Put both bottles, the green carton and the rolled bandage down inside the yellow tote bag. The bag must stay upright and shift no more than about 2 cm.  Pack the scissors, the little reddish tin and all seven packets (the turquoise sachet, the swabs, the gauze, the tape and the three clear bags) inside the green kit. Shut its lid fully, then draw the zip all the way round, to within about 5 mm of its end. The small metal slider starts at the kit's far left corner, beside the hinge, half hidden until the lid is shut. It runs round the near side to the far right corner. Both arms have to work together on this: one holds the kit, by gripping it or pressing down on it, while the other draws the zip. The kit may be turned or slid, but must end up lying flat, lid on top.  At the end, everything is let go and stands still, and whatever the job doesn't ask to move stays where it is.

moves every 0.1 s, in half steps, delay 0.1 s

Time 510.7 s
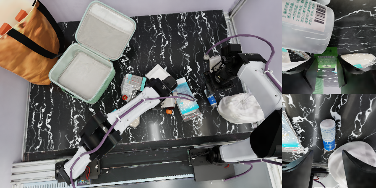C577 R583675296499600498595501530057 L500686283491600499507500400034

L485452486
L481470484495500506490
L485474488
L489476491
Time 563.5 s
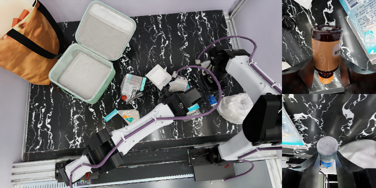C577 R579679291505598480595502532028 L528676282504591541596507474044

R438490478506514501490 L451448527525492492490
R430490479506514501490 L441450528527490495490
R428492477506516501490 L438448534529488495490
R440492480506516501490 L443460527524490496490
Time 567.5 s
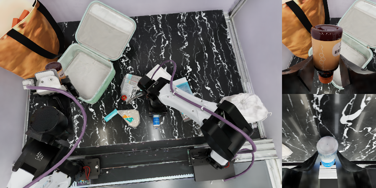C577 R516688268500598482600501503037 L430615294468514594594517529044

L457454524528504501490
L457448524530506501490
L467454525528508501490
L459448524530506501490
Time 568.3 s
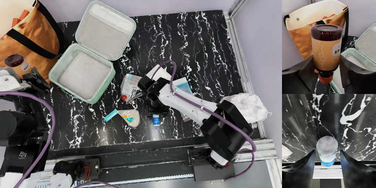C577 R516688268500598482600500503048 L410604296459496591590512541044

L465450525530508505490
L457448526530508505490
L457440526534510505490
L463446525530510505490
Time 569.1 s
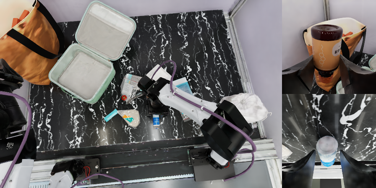C577 R516688268500598482600500503048 L391597299452482586587507549044

L456406518544508506490
L464410517539508508490
L456410514541508508490
L454412516541508510490
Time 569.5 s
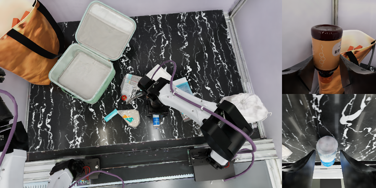C577 R516688268500598482600500503048 L381591300449473582585503553044

L461418512537508510490
L471434533531510509490
L483448553523514508490
L481454570521514508490
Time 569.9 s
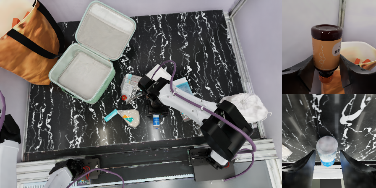C577 R516688268500598482600500503048 L372585303447465577583498556044

L476464576517512508490
L473468574515512508490
L473464572515512508490
L473462572515510508490
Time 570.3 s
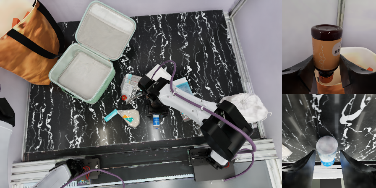C577 R516688268500598482600500503048 L367585315449464578584498554044

L473464572515510508490
L471470571515510508490
L471474571514510505490
L481498550508510503490
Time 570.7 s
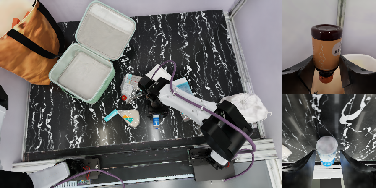C577 R516688268500598482600500503048 L361584326449463578584498554044

L493520527500510498490
L503540508493510493490
L503556506487510491490
L504570504483510488490
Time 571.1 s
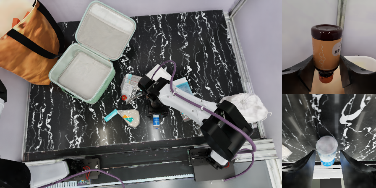C577 R516688268500598482600500503048 L359586331449465578584498554044

L506566503483510488490
L506550501489510491490
L508524499494510495490
L508514497498510496490
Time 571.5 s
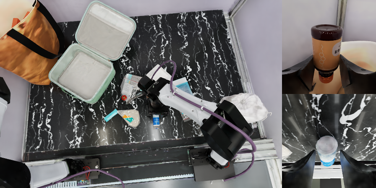C577 R516688268500598482600500503048 L358598331447478582584499554044

L510508497500508498490
L510508497500508498490
L511508495500508496490
L511506495502508498490
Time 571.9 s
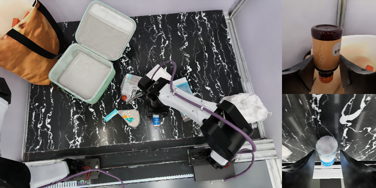C577 R516688268500598482600500503048 L358601331447483583584499554044

L511506495502508498490
L511502495504508498490
L508492497506508499490
L508486497508508501490
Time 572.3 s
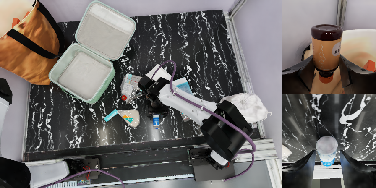C577 R516688268500598482600500503048 L358605331446487583584499554044

L508482497508508501490
L510480497510508501490
L508480497510508501514
L508480497510508501514
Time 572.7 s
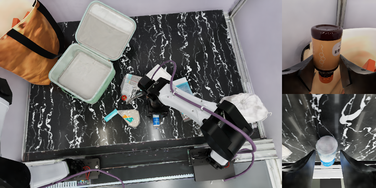C577 R516688268500598482600500503048 L359605331447487584584499554044

L506480497510506503514
L504488498506504501500
L502508502
L499522506
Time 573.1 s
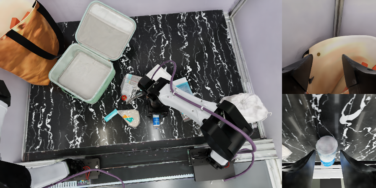C577 R516688268500598482600500503048 L360600330449481584586497551057

L497524506494500497500
L496520504494498497500
L496518504
L496518504
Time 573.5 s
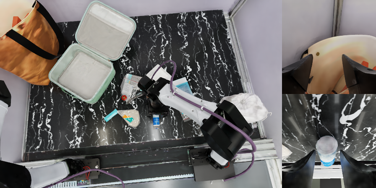C577 R516688268500598482600500503048 L360600330450481584586497550057

L496518504
L496518504
L496516504
L496516504
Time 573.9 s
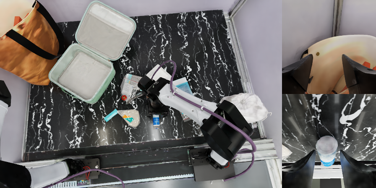C577 R516688268500598482600500503048 L360600330450481584586497550057

L498514504
L500508502
hold
hold
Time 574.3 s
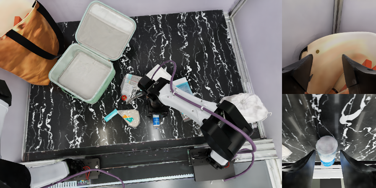C577 R516688268500598482600500503048 L360603331450484585586497551057

hold
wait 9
R500468500 L500470500509500507500
R500438500 L500442500519500512500
R499422514502496500539 L500414500526500517500
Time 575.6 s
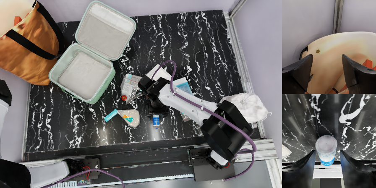C577 R516687267501598481600500503048 L360603331449483585586497551057

R497420530506492503539 L500390500534500519500
R505450551510478501527 L502376498538500522500
R516478564512468497500 L503372494542500524500
R524500585517462494500 L513396475534500519500
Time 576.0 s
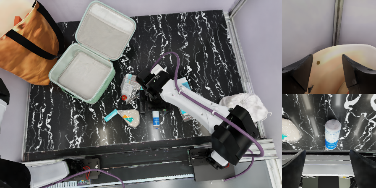C577 R514675272497599485600504508086 L359592331451471582586497551057

R525514597519458490500 L522420458525500514500
R525528597519454488500 L534444439517502510500
R525532593519452488500 L546454420513502507500
R523528595519452490500 L551448409513502507500
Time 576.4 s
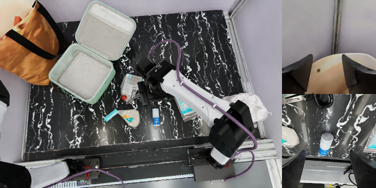C577 R515674284499600494597503526086 L361587327452463580586497550057

R518526602523452492500 L553448409513502509500
R516526606525452494500 L551456413511502507500
R514528602525452494500 L548470418508502505500
R511528610525454494500 L546478424506500505500
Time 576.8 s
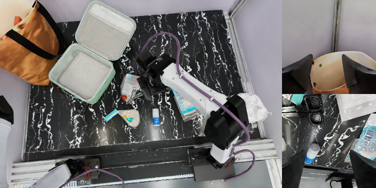C577 R518675295501600503589498545086 L369583314453459578586496550057

R508528617527454495500 L543484428
R506526601522464496500 L531492447
R508528601523464494500 L540518466491510511530
R508526601523462494500 L550542483482520518530
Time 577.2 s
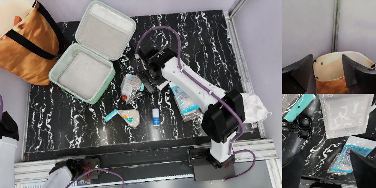C577 R519676307499599512579493561086 L374579302454455576586497551061

R503524587519470496500 L563564490473530526521
R504524565514480497500 L575558489473536533500
R502522542510490497500 L580550486474538538500
R499520532508494497500 L580550484474540540500
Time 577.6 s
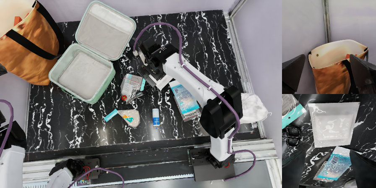C577 R520676315498598517570489570086 L383588300467460585591510540086

R499520528508496497500 L582554486474540540500
R499520526506498497500 L582560486472540537500
R500520522506500497500 L582564486472540537500
R500514516 L580564484470540537500
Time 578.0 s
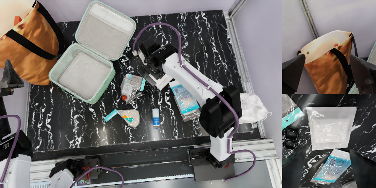C577 R520678317498598519568487572086 L394595297489466593593529521086

R501506510 L578566484470538537500
R499498506 L578570484470538537500
R500496502 L576576483468538535500
L578582484468540535500
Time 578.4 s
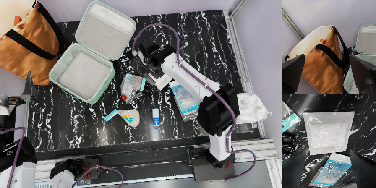C577 R520680319499598521568485572086 L403601295509476597589545504086

L580584482466540535500
L582586480466540535500
L582586480467540533500
L581584478467540533500
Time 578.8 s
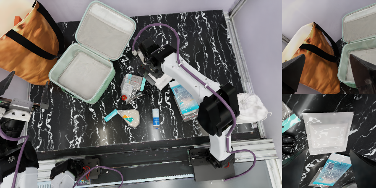C577 R520679319499598521568485571086 L415612292529493595577561481086

L579580478467540533500
L579572476468540535500
L579562474472540535500
L577564471472540535500
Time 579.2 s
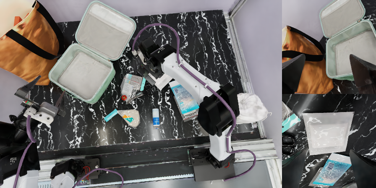C577 R520679319499598521568485571086 L426623290545513588561567459086

L573568471471538533500
L567568470470536535500
L563568470470534535500
L561568470470532535500
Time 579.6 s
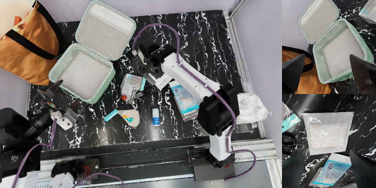C577 R520679319499598521568485571086 L438631286558532575539570440086

L561566470470532535500
L559562470472530535500
L557558473474530536500
L555558473474530536500
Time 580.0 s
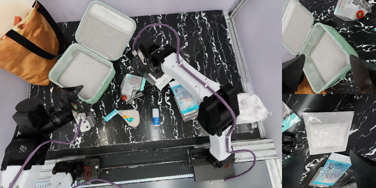C577 R520679319499598521568485572086 L449642282563552558515565425086

L553558475474530536500
L553556475474530536500
L553554475474530536500
L553552475474528536500
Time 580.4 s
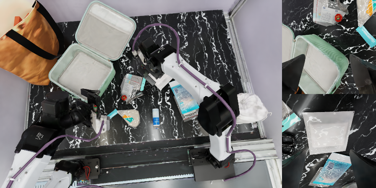C577 R520679319499598521568485572086 L459652279561569539490555417086

L551552475475528534500
L551552473475528534500
L551552473475530534500
L553552473475530534500
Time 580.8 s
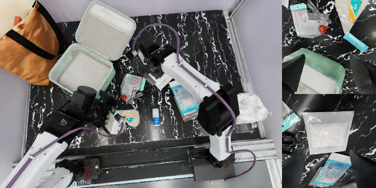C577 R520679319499598521568485572086 L468661276552583520468541415086

L553550473475530534500
L551550471475530534500
L530532477480520524500
L524530476480520524500
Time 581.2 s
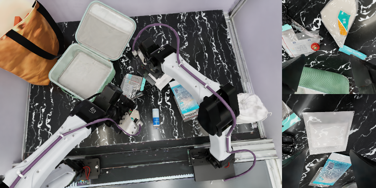C577 R520679319499598521568485572086 L478669273540592503448525418086

L520526476482518522500
L526526476480520522500
L519522474482514516500
L511516475484512517500
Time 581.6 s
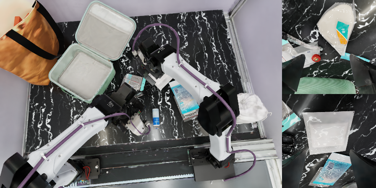C577 R520679319499598521568485572086 L484674273531595494439515422086

L506510477484510515500
L510510479484510515500
L510512477485510513500
L504512476485510513500
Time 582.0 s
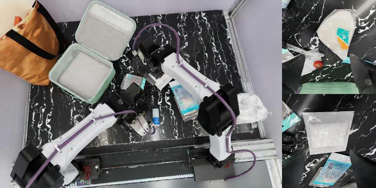C577 R520679319499598521568485571086 L487677272526596489434509425086

L502510478487508513500
L504508478487508511500
L504508478487508511500
L500504480487506509500
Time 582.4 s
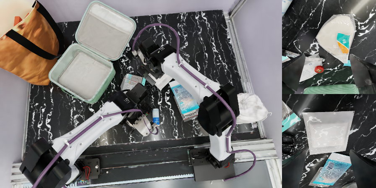C577 R520679319499598521568485571086 L489679271521597486431505427086

L496500481489504507500
L492498483489502507500
L492496483489502505500
L492496483491502505500
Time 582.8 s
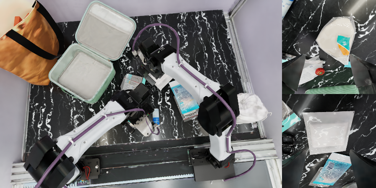C577 R520679319499598521568485571086 L489679271520597485430503428086

L492496483491502505500
L494498483491500505500
L495500487494500503500
L499500490
